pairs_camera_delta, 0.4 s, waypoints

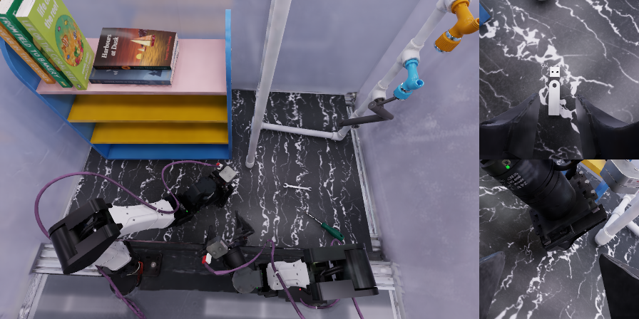R -50 193 756, -42 -82 39, 82 -53 -21, 96. L -47 106 896, 59 -30 75, 71 64 -31, 39. Camera 903, 2 -44 -90

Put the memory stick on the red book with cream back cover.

R: position x=+0 y=+0 z=+0 grip=+1 | L: position x=+9 y=+3 z=+32 rotation rx=+0.6 ry=+0.1 rz=-0.4 grip=-1
